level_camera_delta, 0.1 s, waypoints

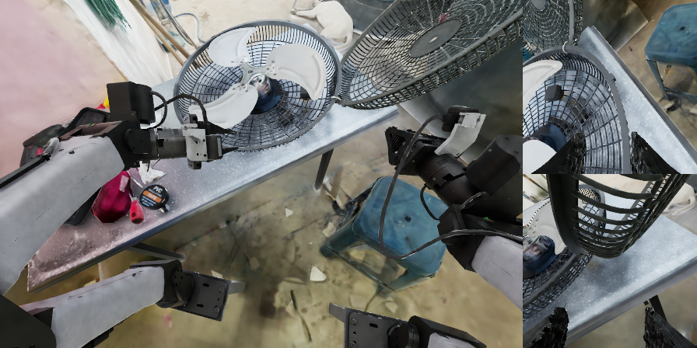R 242 401 274, -22 29 93, 91 40 9, 48. L -104 387 274, 85 44 30, -1 57 -82, 31. Camera 557, -9 89 44, 99 10 0

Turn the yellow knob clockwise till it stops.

R500501500500500500501 L499501502500500501501
